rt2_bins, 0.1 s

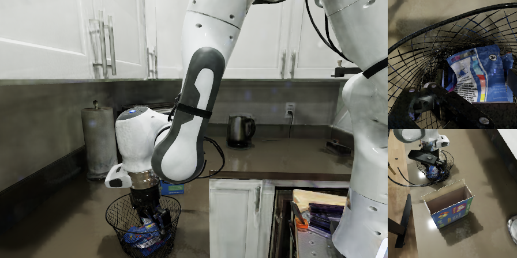R 505 66 35, 0 -20 -98, -94 35 -7, 80. Camera 204 519 447, 36 -90 -23, -93 -37 0

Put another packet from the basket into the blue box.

0 127 128 129 128 128 128 34
